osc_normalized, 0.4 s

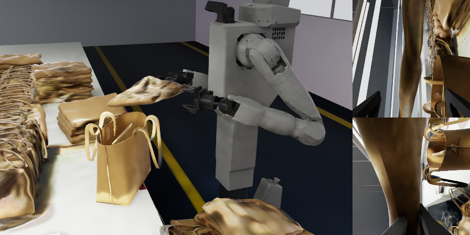R 352 -144 376, 75 66 3, 2 2 -100, 12. L 343 105 380, 67 -74 0, -1 -1 -100, 75. Camera 963 1703 909, -32 -88 -34, -94 34 0

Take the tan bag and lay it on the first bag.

[0.000, 0.000, 0.000, 0.000, 0.000, 0.000, 1.00, 0.070, -0.082, 0.013, -0.002, -0.013, 0.002, -0.55]
